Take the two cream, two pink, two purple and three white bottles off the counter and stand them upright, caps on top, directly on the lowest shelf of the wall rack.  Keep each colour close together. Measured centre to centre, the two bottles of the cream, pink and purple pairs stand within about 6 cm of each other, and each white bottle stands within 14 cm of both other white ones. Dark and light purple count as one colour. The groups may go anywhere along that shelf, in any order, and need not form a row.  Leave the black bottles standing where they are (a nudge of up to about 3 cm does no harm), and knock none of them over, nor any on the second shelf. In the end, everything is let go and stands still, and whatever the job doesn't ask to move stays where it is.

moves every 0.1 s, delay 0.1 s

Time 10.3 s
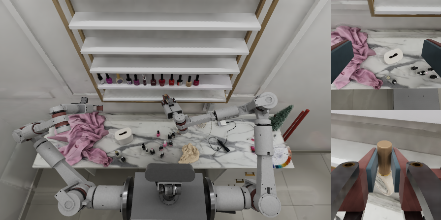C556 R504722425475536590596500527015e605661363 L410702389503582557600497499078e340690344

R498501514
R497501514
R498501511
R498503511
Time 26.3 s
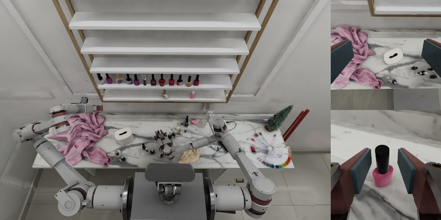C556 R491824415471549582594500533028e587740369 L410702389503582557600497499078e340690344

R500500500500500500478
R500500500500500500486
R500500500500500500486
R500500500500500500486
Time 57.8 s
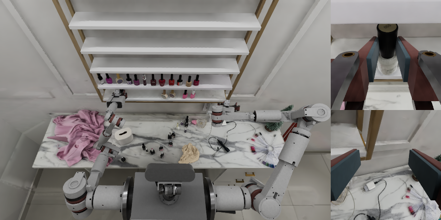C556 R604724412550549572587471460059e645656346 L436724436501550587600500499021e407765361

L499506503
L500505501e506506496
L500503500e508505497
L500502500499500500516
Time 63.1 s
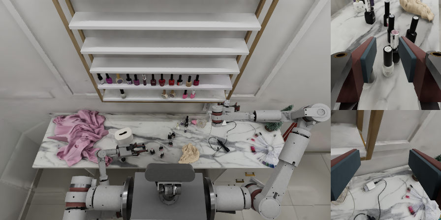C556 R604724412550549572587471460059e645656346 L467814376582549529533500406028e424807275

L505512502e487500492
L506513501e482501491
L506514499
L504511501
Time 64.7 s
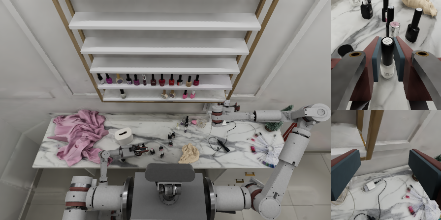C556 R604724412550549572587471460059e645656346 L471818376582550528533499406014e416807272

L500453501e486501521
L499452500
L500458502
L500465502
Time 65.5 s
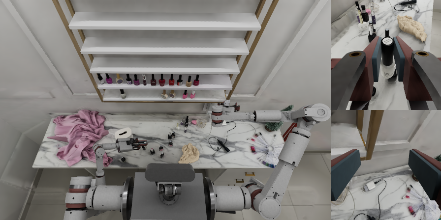C556 R604724412550549572587471460059e645656346 L471792377582549529534500406014e412807287

L499499503500499501490e500500504
L495497512499497504490e500499515
L490493524498494507490e499497531
L484486537498489509490e499494544
L477478546498485510490e500490554
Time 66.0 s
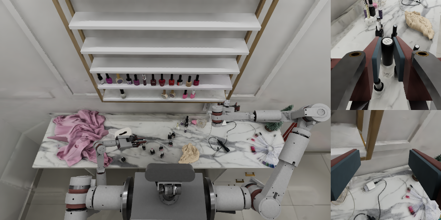C556 R604724412550549572587471460059e645656346 L468791384576556533541500409014e412806295

L471467552499481510490e500484563
L465454556500476509490e500477568
L460442556502472507490e500470571
L457431551504469504490e500464569
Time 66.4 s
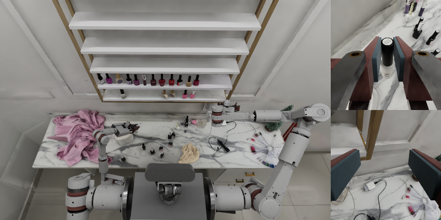C556 R604724412550549572587471460059e645656346 L454776406553567553568504427014e413798321

L455424543506468501490e499458566
L456419534508469498490e499455560
L459420523509470496490e500454552
L464426514510473494490e500457543
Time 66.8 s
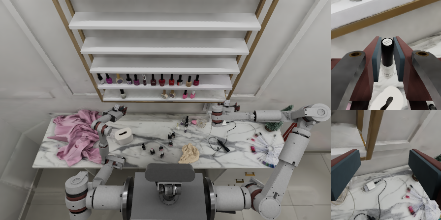C556 R604724412550549572587471460059e645656346 L435746423521562576594507468014e413782346

L472437506510478493490e500463533
L479453501508484494490e500472523
L488471500505491497490e500482514
L496489500502497499490e500493505
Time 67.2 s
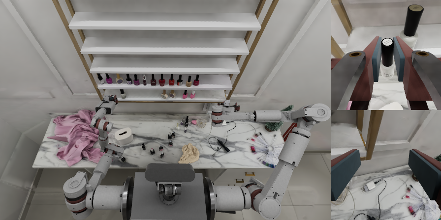C556 R604724412550549572587471460059e645656346 L424723425502551586600501497014e413768359

L500498500
hold
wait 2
L499499506
L498499512
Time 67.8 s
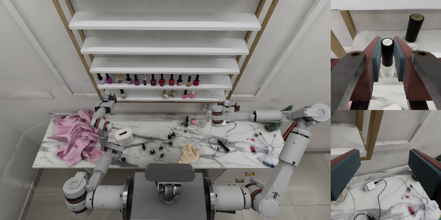C556 R604724412550549572587471460059e645656346 L423721426501550586600500499014e413767360

L497500514
L497500514
L497500513
L497500511
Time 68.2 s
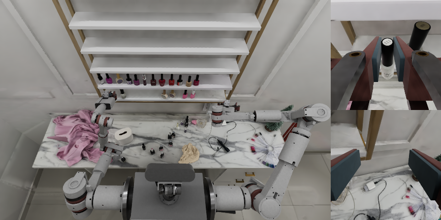C556 R604724412550549572587471460059e645656346 L422721432501550586600500499014e412767360

L498502511
L500504512e505503498
L500505513e506504497
L499504510
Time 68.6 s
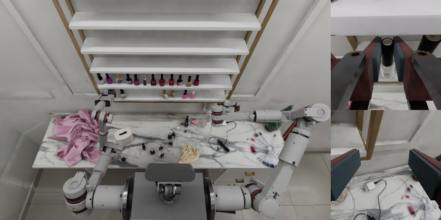C556 R604724412550549572587471460059e645656346 L421721437500550587600500500014e411767360

L500505505
L500507502
L500506501
L500503500
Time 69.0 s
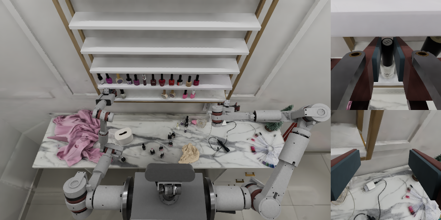C556 R604724412550549572587471460059e645656346 L421723439501550587600500499014e412769359

L500501500500499500517
L500501500500499500517
L500501500500500500515
hold
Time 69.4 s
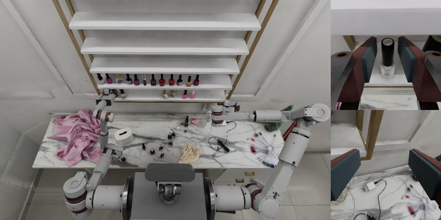C556 R604724412550549572587471460059e645656346 L421724439500550587600500500028e412769359

hold
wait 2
L500494490
L500487479
L501479471500500500531
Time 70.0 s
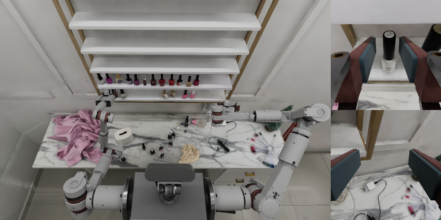C556 R604724412550549572587471460059e645656346 L420724436499551586600501500029e412768359

L501476465500500500531
L502483479501500500521
L501493496501500500505
hold
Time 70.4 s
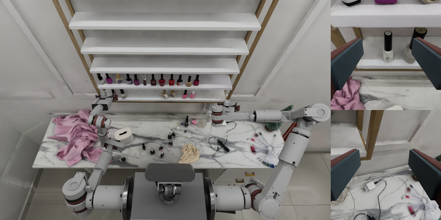C556 R604724412550549572587471460059e645656346 L420716426499550586600500501059e414761364

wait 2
L509503502500501500500e502504498
L534512507499503500500e508510493
L566526510498505499500e516517487
L594541508496507499500e522523481
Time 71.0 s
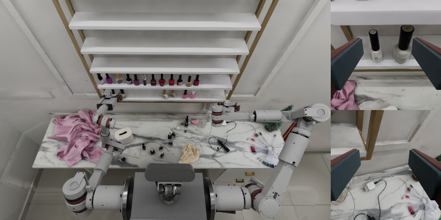C556 R604724412550549572587471460059e645656346 L431719428502551586600500498059e417764362

L613555500495510499500e526526477
L623563487495511498500e529527473
L621566474494511497500e529524472
L609562465494511496500e526520474
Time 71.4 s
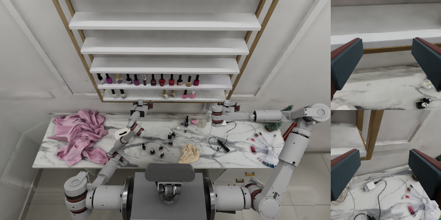C556 R604724412550549572587471460059e645656346 L478741425516556582599495485059e427773353

L584550465494509497500e520515479
L550531476496505498500e513508487
L519512490e505504494
L504503498
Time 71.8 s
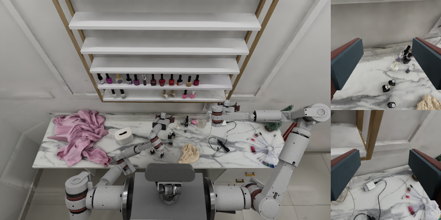C556 R604724412550549572587471460059e645656346 L509759413527560575596489475059e434779345

hold
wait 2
L505505502501500501500e499501499
L518519507503498501500e497503497
L535539511506497501500e495506495
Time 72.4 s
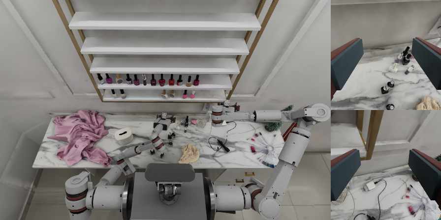C556 R604724412550549572587471460059e645656346 L512760414526559577596489475059e434780344

L545559511508499503500e494508492
L549574506509502504500e493510490
L548583498509505504500e493510489
L541583490508507504500e494509490
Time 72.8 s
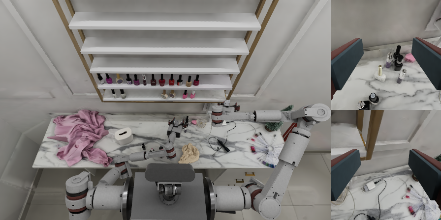C556 R604724412550549572587471460059e645656346 L532785417526549583596494474059e432783341

L529571486506508504500e495508491
L516546489503506504500e497505494
L505519496e500502498
L501504499
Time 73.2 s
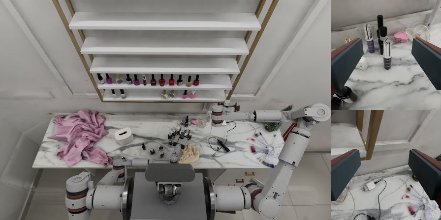C556 R604724412550549572587471460059e645656346 L543810412531544584594500465059e430786338

hold
hold
hold
L501504504500500499475
L503508508500500499475
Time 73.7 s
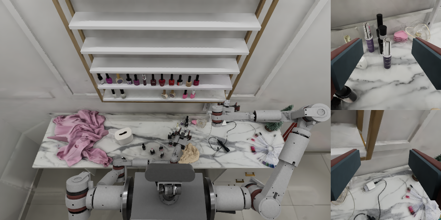C556 R604724412550549572587471460059e645656346 L543811412532544584593500465056e431786338

L503510510500499500483
L503510510
L503510509
L502507506
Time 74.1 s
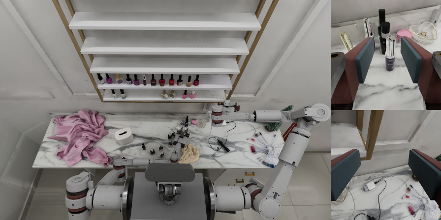C556 R604724412550549572587471460059e645656346 L543816417531544584594500466034e431785338

L502507506e501495506
L503510508e502494507
L503510510
L503510508
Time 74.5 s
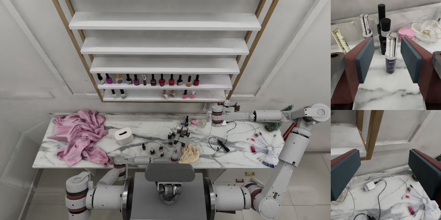C556 R604724412550549572587471460059e645656346 L544819420531544584594500466034e432784340

L503510508
L502507506
L501505504
L501505503
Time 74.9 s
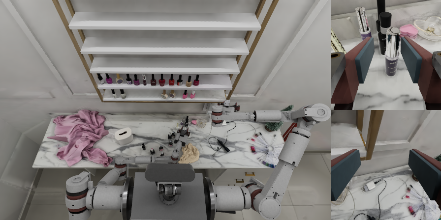C556 R604724412550549572587471460059e645656346 L545823423531544584594500466034e434783340

L501503502500500500466
L501500500500500500466e500496505
L500500500500500500478e499496505
L500500500500500500486
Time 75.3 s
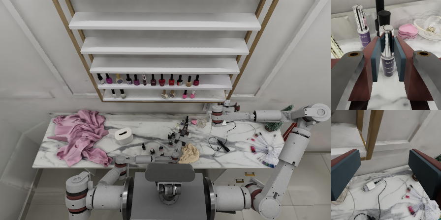C556 R604724412550549572587471460059e645656346 L546824424531544584594500466015e434782341

L500500500500500500486
L500500500500500500486
L500493500
L500486500
L500472500
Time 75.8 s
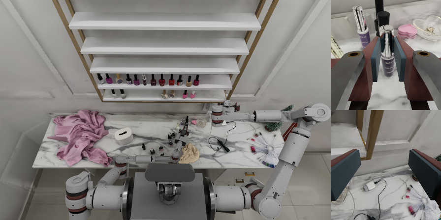C556 R604724412550549572587471460059e645656346 L546822423531545584594500466015e434782342

L500461500
L501453501
L501450501
L501457501e501483517
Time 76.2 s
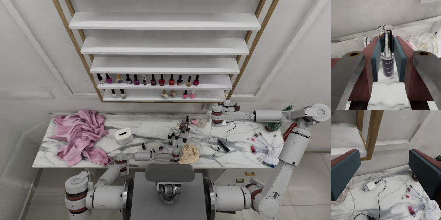C556 R604724412550549572587471460059e645656346 L545806424530545584594500466015e434778346

L501465500e501483516
L501481500
L501494500
hold
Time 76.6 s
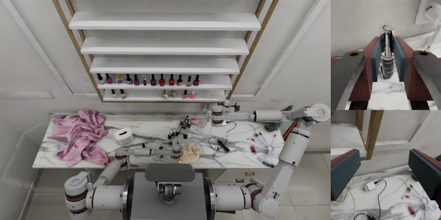C556 R604724412550549572587471460059e645656346 L545794424531544584594500466015e434773351

hold
L490489500500499500490
L479479500500497500490
L471469501500496500490
L466465501500495500490
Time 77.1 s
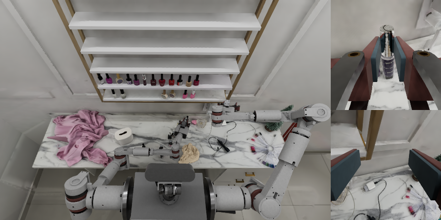C556 R604724412550549572587471460059e645656346 L541788423529544585595499468015e433772352

L465463501501495499490
L465464501500495500490e484487513
L465463501500495500490e485485515
L465461501501496500490
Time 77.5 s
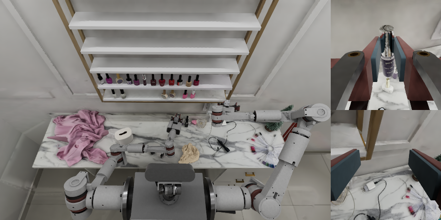C556 R604724412550549572587471460059e645656346 L526773424522545587597500476015e427769356

L465463501500496500490
L465463501500495499490
L465462500501495499490
L465463500501495500490
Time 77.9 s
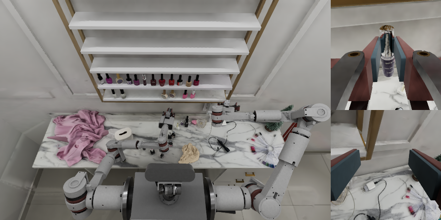C556 R604724412550549572587471460059e645656346 L510757424516544588599499483015e422764361

L465463501500495500490
L465462501500495500490
L465461501501495500490
L466462500501496500490
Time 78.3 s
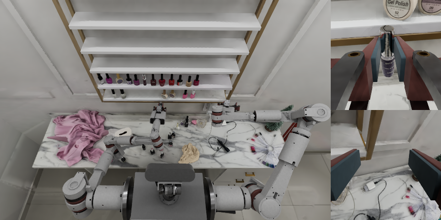C556 R604724412550549572587471460059e645656346 L495742425508544589600500491015e420758365

L465462500500495500490
L465462501500495499490
L473470501501497499490
L479478500501497500490
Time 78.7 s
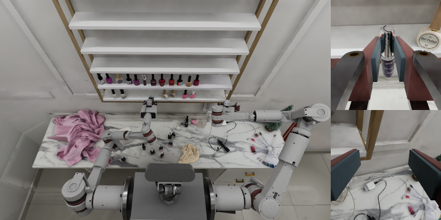C556 R604724412550549572587471460059e645656346 L481727425503544590600500497015e417750369

L490489500
L498496500
hold
hold
